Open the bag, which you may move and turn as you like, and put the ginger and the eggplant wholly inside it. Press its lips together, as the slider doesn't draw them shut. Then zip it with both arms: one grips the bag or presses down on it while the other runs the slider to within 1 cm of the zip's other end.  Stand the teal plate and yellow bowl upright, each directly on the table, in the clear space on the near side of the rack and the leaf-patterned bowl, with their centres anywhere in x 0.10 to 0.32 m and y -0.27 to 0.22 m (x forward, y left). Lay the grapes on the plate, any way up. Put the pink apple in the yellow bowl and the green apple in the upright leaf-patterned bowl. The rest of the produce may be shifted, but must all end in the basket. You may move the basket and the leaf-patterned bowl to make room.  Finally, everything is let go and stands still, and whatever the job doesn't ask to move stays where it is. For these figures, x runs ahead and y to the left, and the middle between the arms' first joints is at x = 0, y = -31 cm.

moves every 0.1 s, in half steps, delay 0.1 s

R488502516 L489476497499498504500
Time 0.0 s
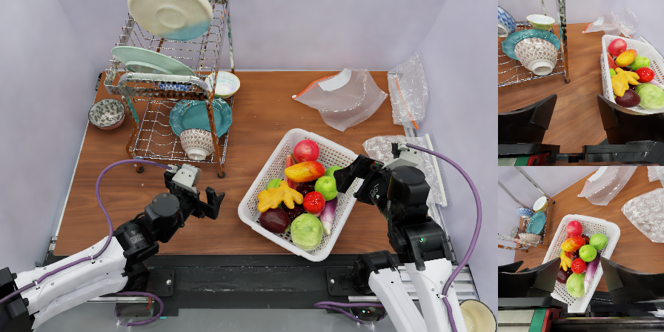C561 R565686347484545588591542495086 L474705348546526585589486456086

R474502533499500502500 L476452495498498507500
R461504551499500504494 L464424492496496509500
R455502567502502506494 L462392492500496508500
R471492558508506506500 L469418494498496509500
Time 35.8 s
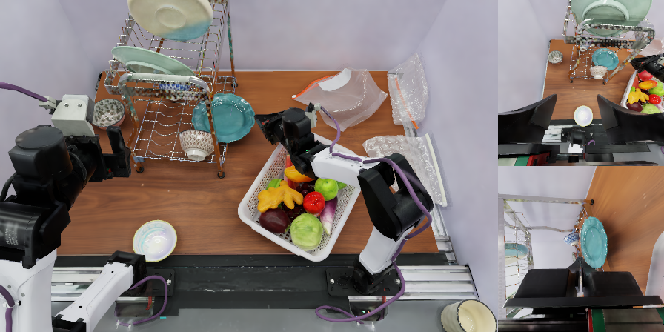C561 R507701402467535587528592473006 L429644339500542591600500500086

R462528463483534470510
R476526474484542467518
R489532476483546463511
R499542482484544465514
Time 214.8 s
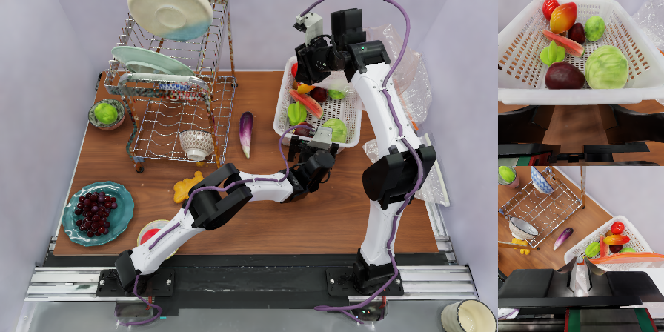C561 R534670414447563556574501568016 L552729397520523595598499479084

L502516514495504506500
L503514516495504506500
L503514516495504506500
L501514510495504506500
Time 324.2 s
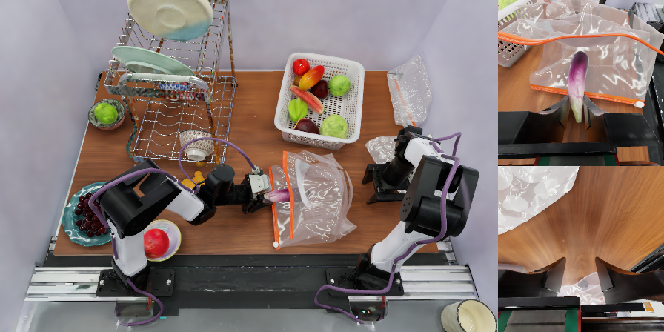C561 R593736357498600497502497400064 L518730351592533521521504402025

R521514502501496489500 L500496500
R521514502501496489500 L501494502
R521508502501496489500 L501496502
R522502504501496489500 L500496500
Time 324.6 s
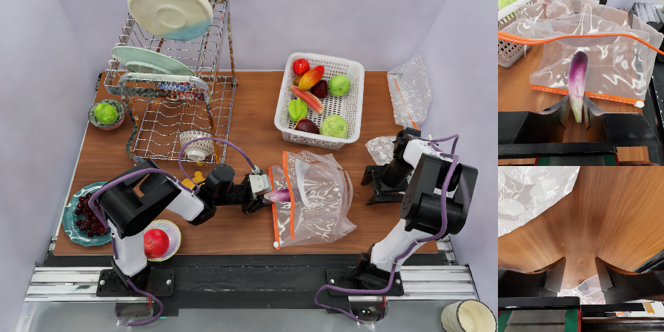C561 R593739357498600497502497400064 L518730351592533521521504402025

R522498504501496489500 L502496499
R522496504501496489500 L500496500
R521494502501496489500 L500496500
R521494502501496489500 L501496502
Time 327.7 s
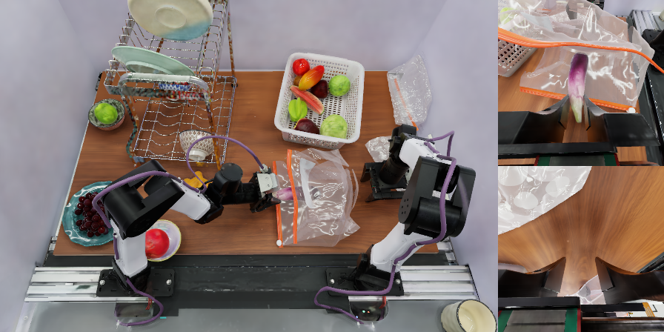C561 R592737359504600500504500400064 L524728351593530522521505402025

R488506489 L503514503
R494502493 L503508503
R497500497 L503500503
L501496504
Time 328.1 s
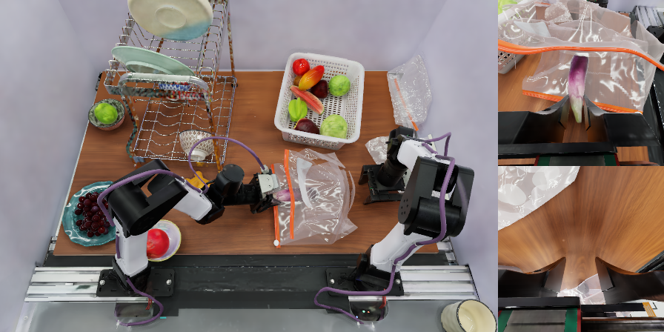C561 R591738357503600498503498400064 L524730351592532522522504403025

L501494502
L501496502
hold
hold
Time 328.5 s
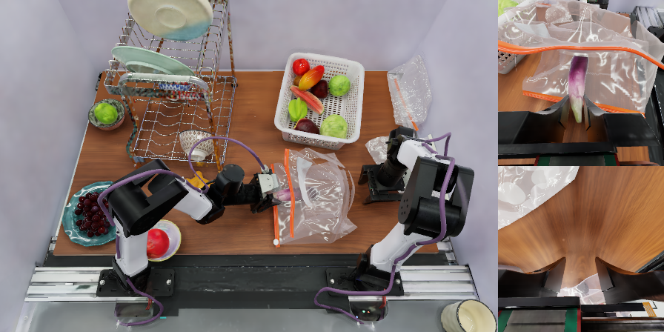C561 R591738357503600499503499400064 L524730351592532522522504403025

hold
hold
hold
hold
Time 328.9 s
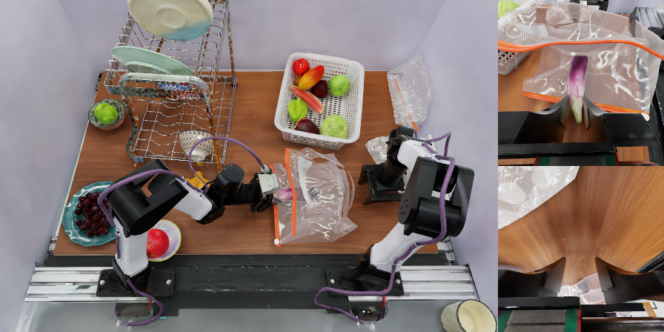C561 R591738357503600499503499400064 L524730351592531522522505403025

L512504505499504498490
L524506510500506494490
L536510515501508489490
L541510513502512485490
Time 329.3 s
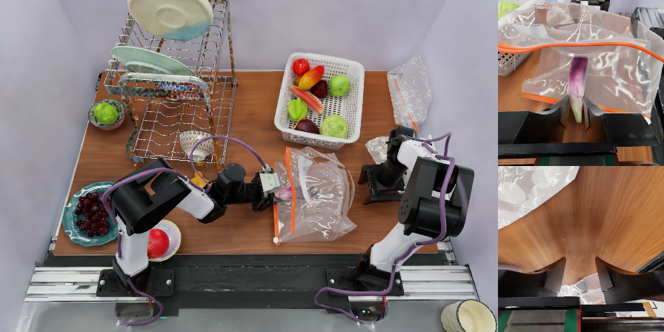C561 R591738357503600499503499400064 L527731353593530522522505403025

L541508511501514483490
L540504509500514479490
L526500505499512484490
L522500504498510486490
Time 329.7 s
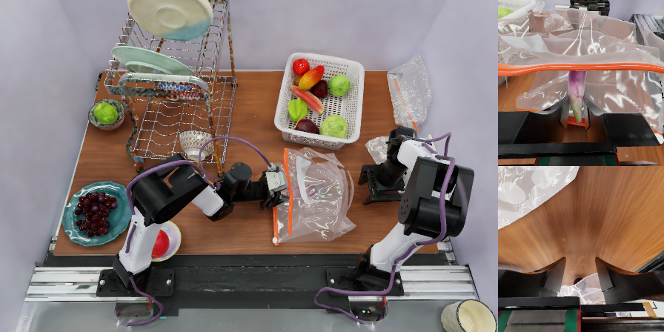C561 R591738357503600499503499400064 L533733355595524519518504402025

L518500503499510488490
L519500507499510488490
L512502505498508492490
L509502504498508492490
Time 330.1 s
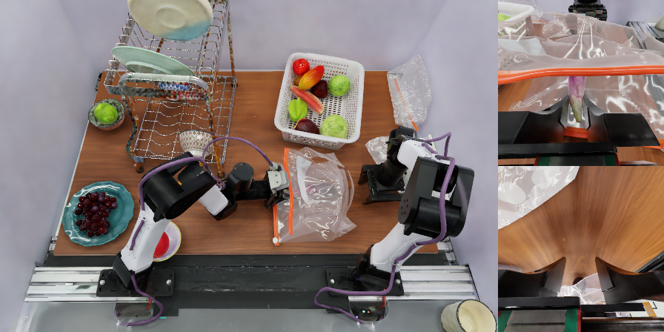C561 R591738357503600499503499400064 L536734356597518516515503401025

L509500504498506492490
L512504505498506492490
L509506504498506492490
L507502504498506494490
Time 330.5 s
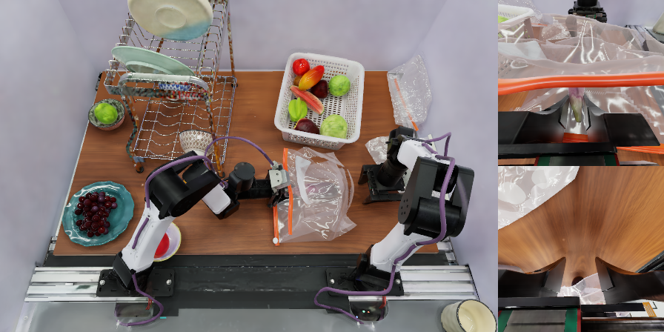C561 R591738357503600499503499400064 L538734357598515514514502401025

L502502501499506496490
hold
L498502499
L496504499
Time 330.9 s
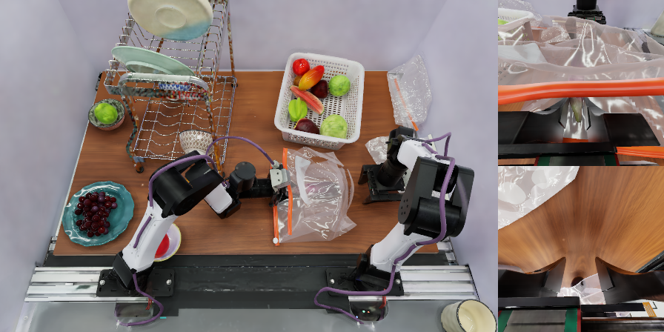C561 R591738357503600499503499400064 L539734357598513513512502401025

L496504499
L496504499
L498504499
hold
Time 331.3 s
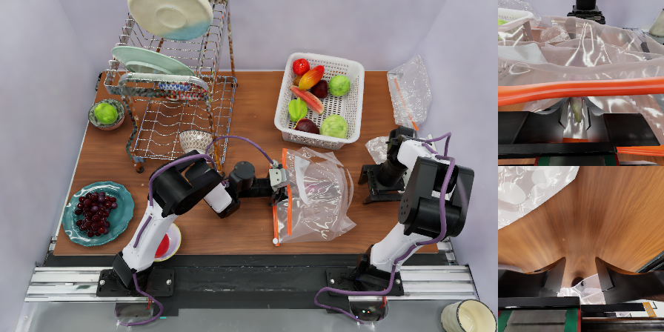C561 R591738357503600499503499400064 L539734358599513512511501401025

hold
hold
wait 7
L500502500498500501514
L500502500498500501507
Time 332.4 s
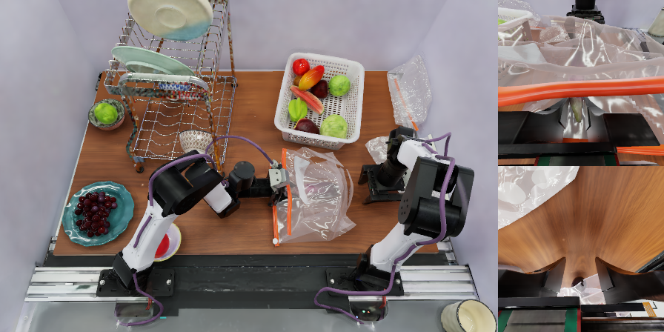C561 R591738357503600499503499400064 L539734357599513511511501401025

L500502500498500501506
hold
hold
hold
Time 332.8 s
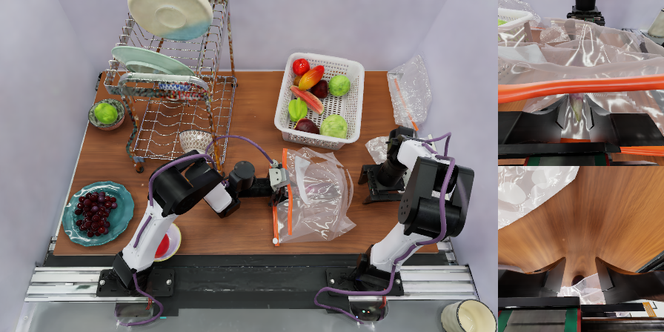C561 R591738357503600499503499400064 L539734357599513511511501401032

hold
L500504500500500500516
L500502500500500500516
L500502500500500500512
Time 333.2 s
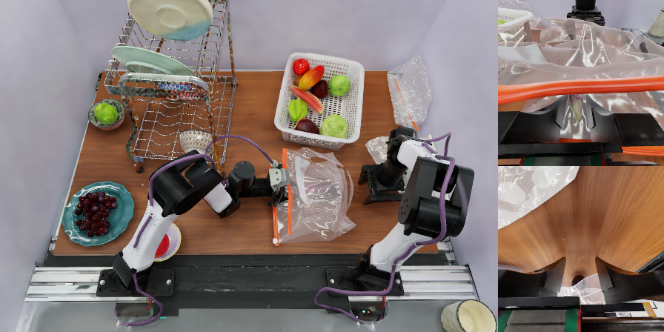C561 R591738357503600499503499400064 L539734357599513511511501401047

hold
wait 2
L480496497
L463492496
L446490493
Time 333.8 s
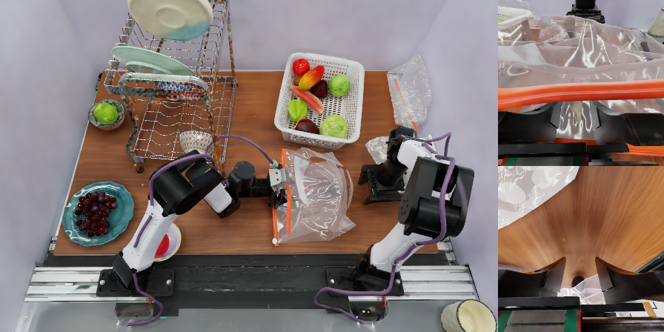C561 R591738357503600499503499400064 L539734357599513511511501401047

L435488490
R511500482 L429474485501498502500
R520498463 L425470480501498504500
R522498446 L418462476502496506500
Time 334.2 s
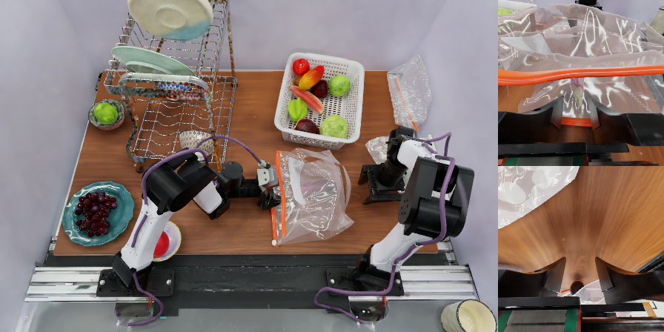C561 R591738357503600499503499400064 L529735357598514512513499401047

R519500436 L415458473500494508500
R507506438 L410460470501492512500
R499510438 L409466468500492515500
R498510459 L408474464498490515505
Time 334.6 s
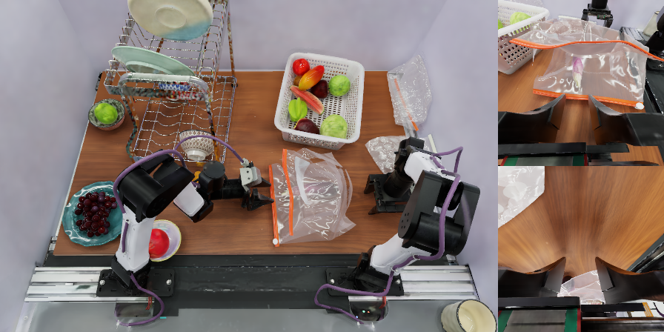C561 R593737348503600499502499400064 L517728354597516517517498402047

R500508479 L406484463497488518505
R503506495 L414494463495488518500
R501508496 L412498463495486520506
R501508496 L410500464494484521506
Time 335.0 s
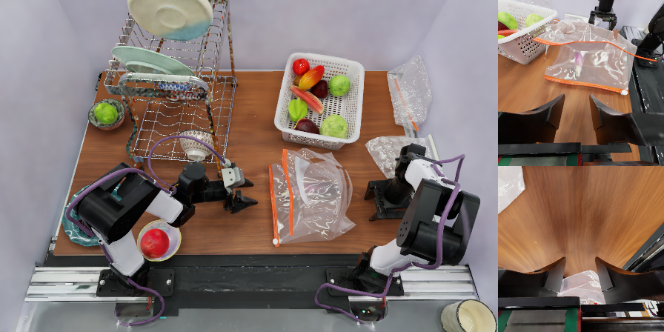C561 R593737344503600499503499400064 L504721350595521523524499403053

R501508496 L410508464494482521500
R501508498 L404514470492482521505
R502506499 L399524475492482521505
R501504502 L402532479490484522500
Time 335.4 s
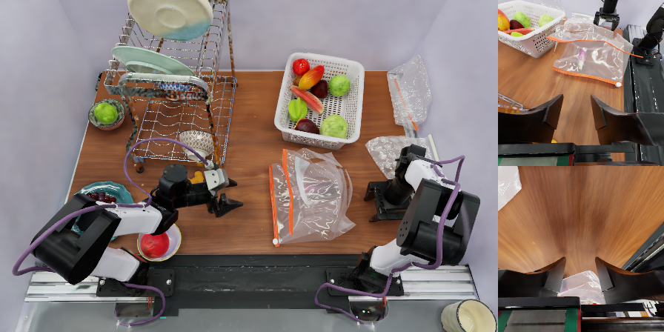C561 R593738343503600498504498400064 L493716348592523531532501405059

L403536476489488518505
L407540473487494514500
L412544471487498512500
L414542475486500510505
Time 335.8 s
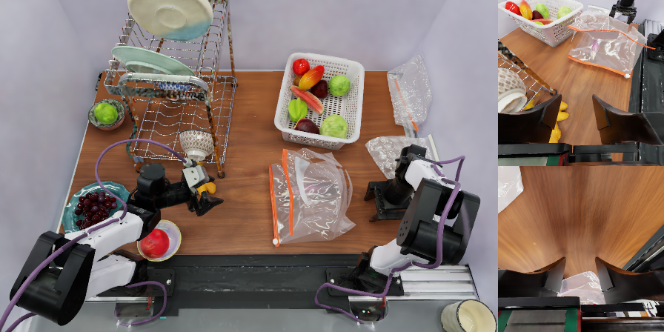C561 R593738344503600499504499400064 L478715351586528542543502410065

L420538476488502508505
L427534478489504505500
L435526490493508504500
L448514499496514501500
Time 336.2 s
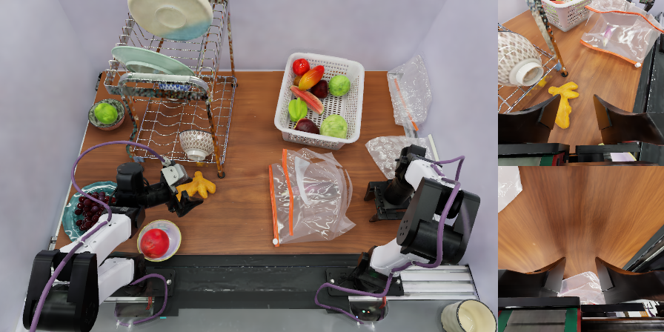C561 R593738344503600498504498400064 L462720352582533547550499414069

L456508507500516500500
L477506494500516500500
L488504489501516498507
L493504490501514498507
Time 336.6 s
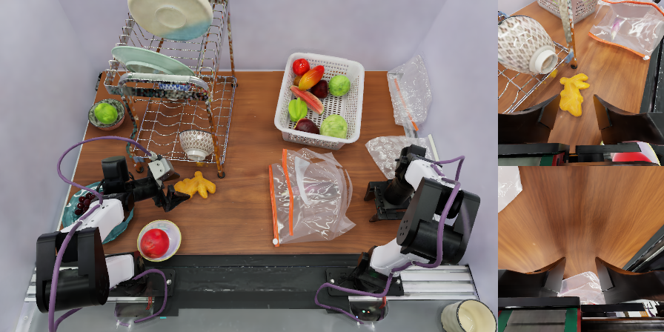C561 R593738344503600498504498400064 L455721356582535546549499413070

L487502500499510496506
L488502501499510496500
L493500498501510496500
L496500493501510496500
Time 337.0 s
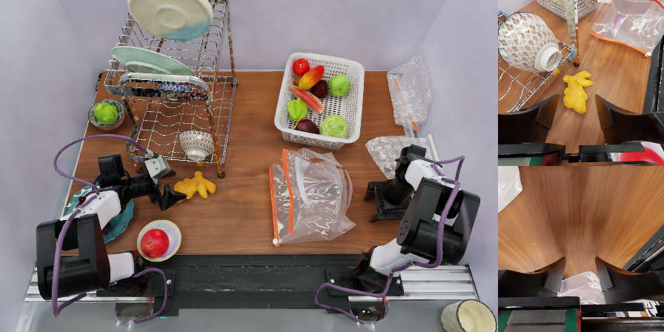C561 R593738344503600498504498400064 L451721358582535545548500412076

L498500492499508496500
L496498495499508496500
L498496494498508494500
L501498489498508494500
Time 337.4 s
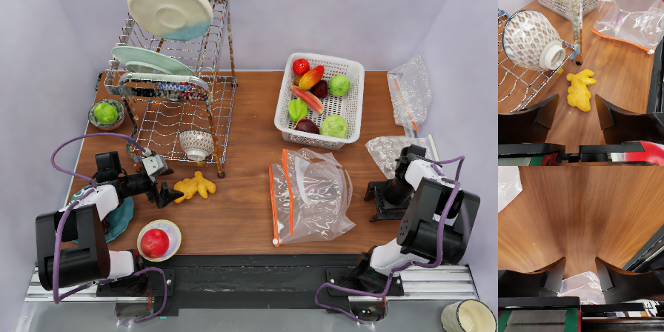C561 R593738344503600498504498400064 L449722360582536544547501412076

L508498483498508494500
L511496482498506494500
L512496484498506494500
L510496485498506492500
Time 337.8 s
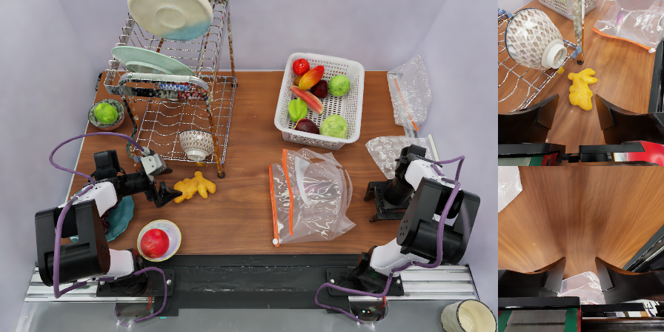C561 R593738344503600498504498400064 L449722360582536544547501412076

L510496485498506494500
L507496488499504496500
L504498493
hold
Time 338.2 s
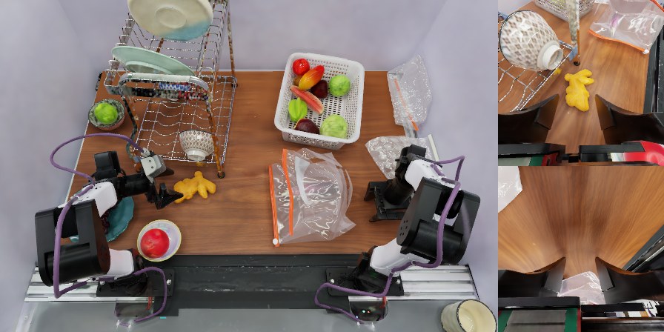C561 R593738344503600498504498400064 L450722358584534541545498411076

hold
hold
hold
hold
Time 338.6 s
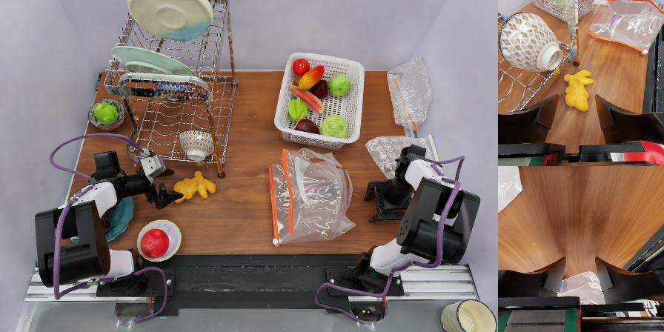C561 R593738344503600498504498400064 L450721358585534541544499410076

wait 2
L504506505504498491500
L507508508509498481500
L510512512512498471500
L510514514513498465500
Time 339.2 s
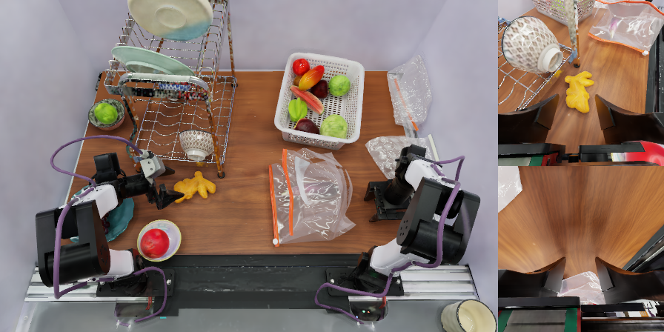C561 R593738344503600498504498400064 L450722358586529543545500411076

L508508519513498473500
L504498522514500483500
L498490523515500494500
L499498517512500497500
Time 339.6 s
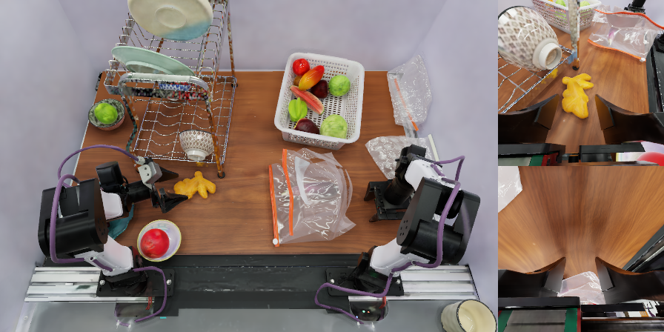C561 R593738344503600498504498400064 L452725360588516544545497411076

L500512506
L500522500
L499526496
L499530496496498501500
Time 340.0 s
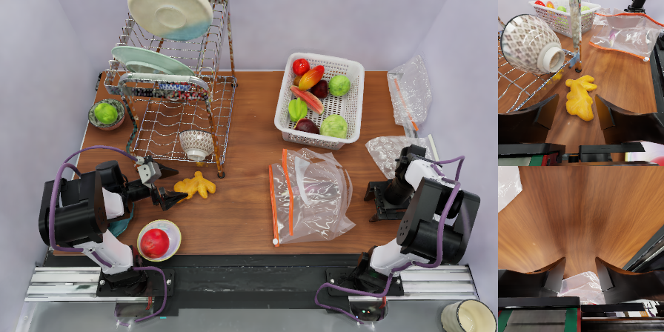C561 R593738344503600498504498400064 L452726361589514544545500411076

L498532494
L498534492
L498530494499496504500
L499528496
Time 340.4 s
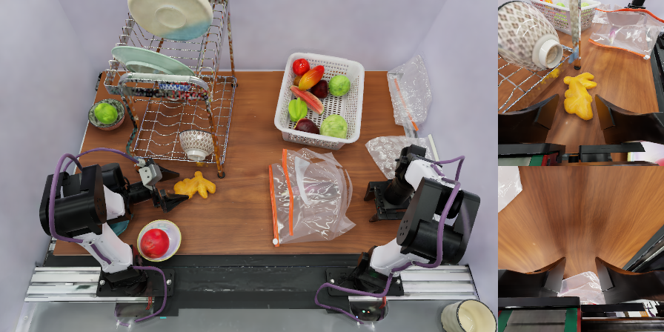C561 R593738344503600498504498400064 L452730360589515544544497410076

L498526499
L496526501
L496528499
L496528501
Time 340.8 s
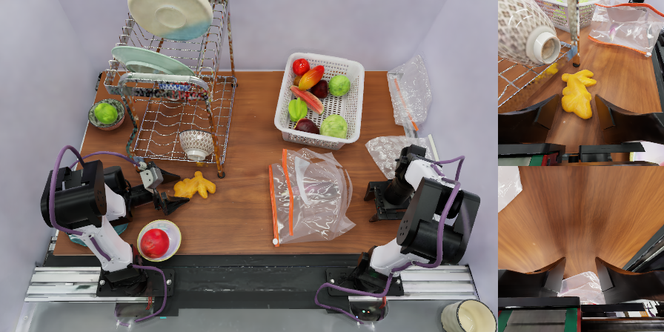C561 R593738344503600498504498400064 L452732359589515544544498410076

L496526501
L496524501
L496516501
L496512501
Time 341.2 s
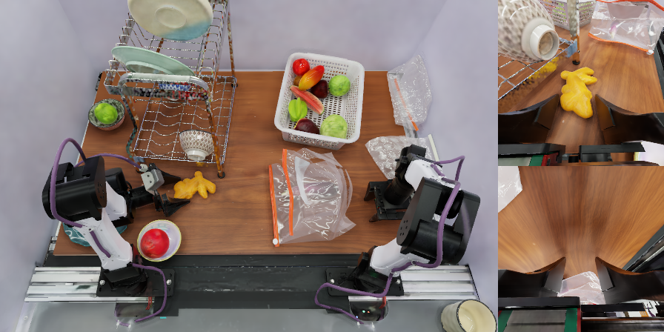C561 R593738344503600498504498400064 L452734359589515544544498410076

L496512499
L498514499
L498514499
L496512499
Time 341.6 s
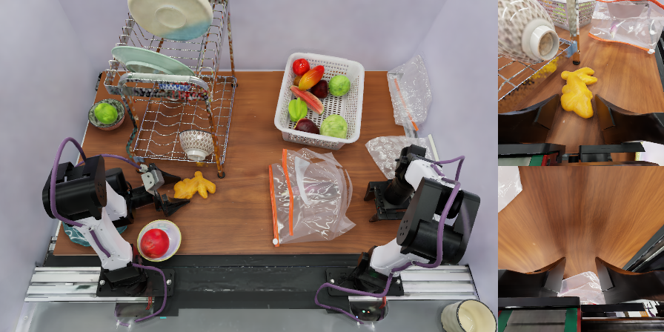C561 R593738344503600498504498400064 L452734359589515544544499410076

L497508503
L495504506
L497504503
hold
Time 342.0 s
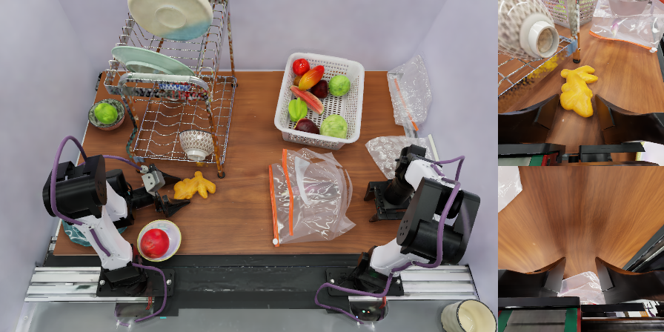C561 R593738344503600498504498400064 L452735359588516545546499411076

hold
hold
hold
L499500498498502499460
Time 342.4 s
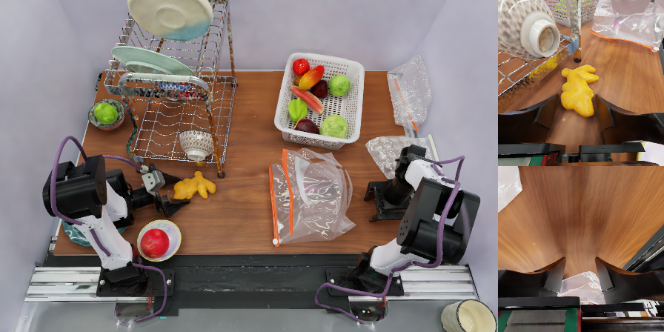C561 R593738344503600498504498400064 L452735359588517545546499411076

L499500498498502499460
L500500500498502499460
L500498500499502498460
L500498500498500499460
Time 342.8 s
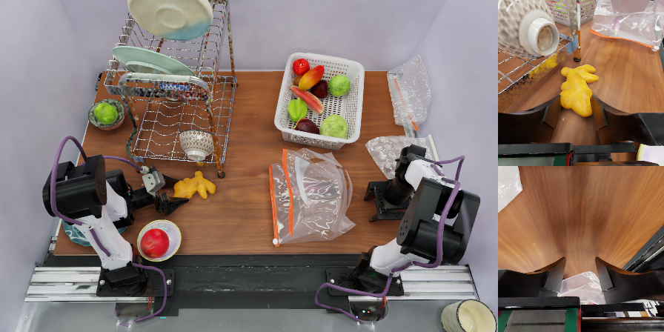C561 R593738344503600498504498400064 L452736359588517545546499411060

L500496500499500498460
L501496502
hold
L504486499
L505476496501498498490
L510466491
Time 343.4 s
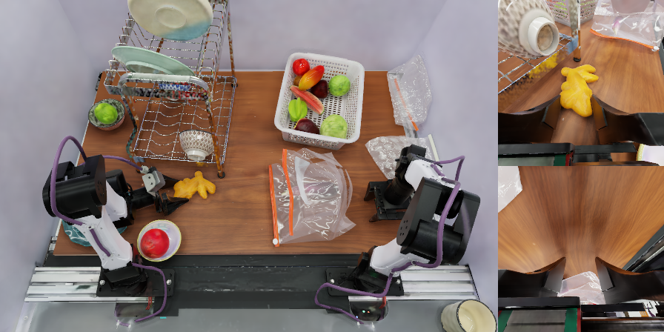C561 R593738344503600498504498400064 L452735359588517545546498411060

L514460483
L522460477502502499490
L527462471499506502490
L535470465495508504490
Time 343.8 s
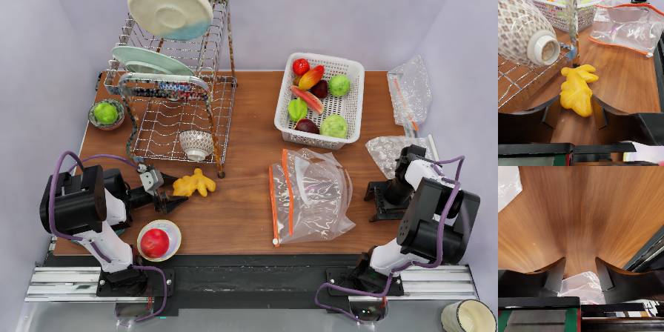C561 R593738344503600498504498400064 L453729358588515546546501411060

L540478459491510505490
L554496449489516505490
L564510442486520508490
L576518440488524510490
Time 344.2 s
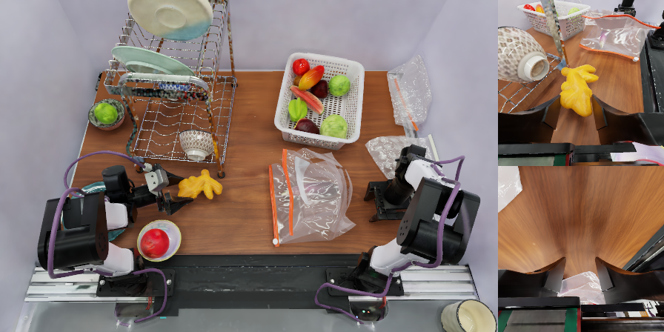C561 R593738344503600498504498400064 L459723353591516539539502408060

L579518443491524511490
L563516459495516510490
L563514465496514507490
L563510473497512505490
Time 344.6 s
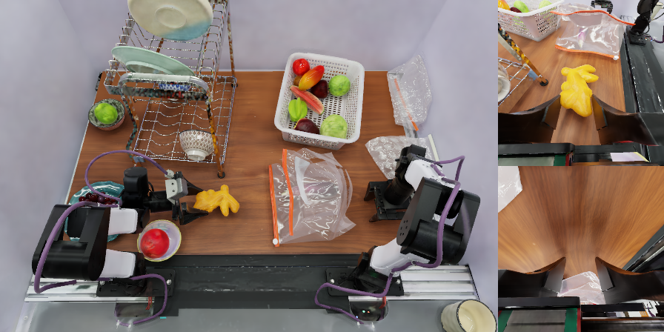C561 R593738344503600498504498400064 L472725343595522521522498403060

L555506482501510504490
L554504486503508503490
L546500495504504501490
L546498499506504500490
